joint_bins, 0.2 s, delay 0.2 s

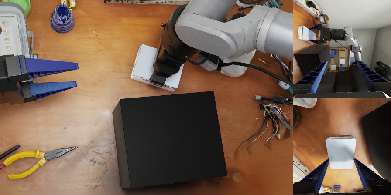R joints -90 -18 100 -54 80 -56 -107, 419 1 39, 0 0 -100, -95 30 0, 81. L joints -7 46 6 -80 135 90 95, 317 203 273, 19 -98 -1, 1 0 100, 98. Camera 146 204 847, 22 -21 -95, -4 -98 20

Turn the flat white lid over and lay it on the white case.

128 128 128 129 128 128 128 232 128 128 128 128 128 128 128 244
